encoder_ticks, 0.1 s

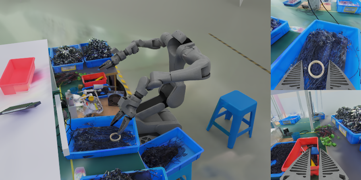R joints -114 -56 30 -144 92 -36 -44, 545 -312 107, 91 3 -42, -2 -99 -11, 26. L joints -63 76 156 -107 -128 28 39, 632 436 95, 64 13 -76, 21 -98 0, 81. Camera 886 1480 1111, -28 -77 -56, -94 34 0
746,1411,2393,407,3092,1634,1552,26,1328,2907,3827,832,587,2362,2491,81

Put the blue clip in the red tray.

861,1353,2270,429,3131,1683,1488,21,1328,2907,3827,832,587,2362,2491,82
